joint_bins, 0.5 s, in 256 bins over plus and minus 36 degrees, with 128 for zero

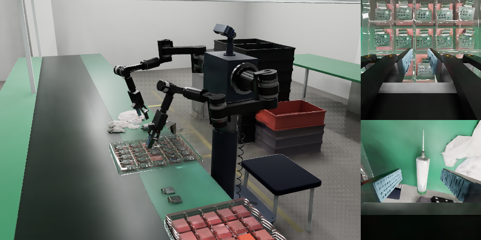R joints -5 51 -63 89 105 4, 406 -408 105, -32 -12 -94, 33 -94 0, 78. L joints 9 104 -56 122 -79 108, 472 -31 70, 42 -1 -91, -2 -100 0, 33. Camera 914 1670 859, -33 -88 -34, -94 35 0

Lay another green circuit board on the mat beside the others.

128 128 128 128 128 128 242 128 137 135 128 127 126 100
